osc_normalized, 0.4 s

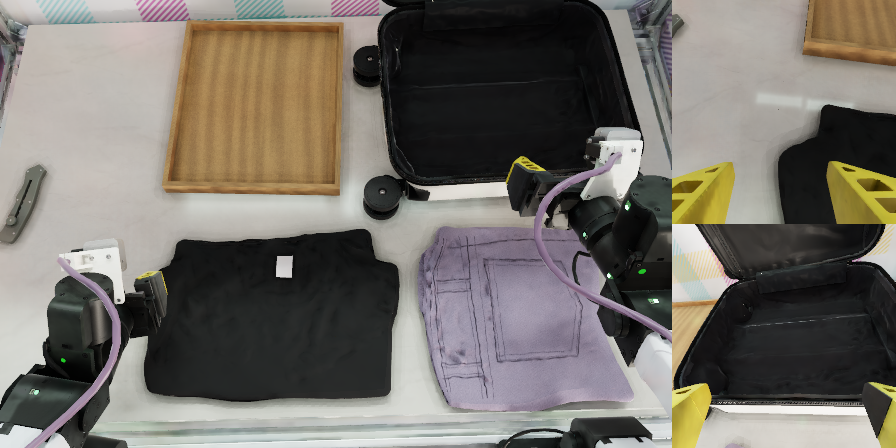R 351 -281 195, 92 15 -37, 9 -98 -16, 93. L 250 291 88, 75 6 -65, 10 -100 2, 56. Camera -7 10 870, 39 -1 -92, -3 -100 -1

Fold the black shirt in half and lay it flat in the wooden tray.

[0.000, 0.000, 0.000, 0.000, 0.000, 0.000, -1.00, -0.106, -0.012, -0.005, -0.004, 0.046, -0.007, -0.20]
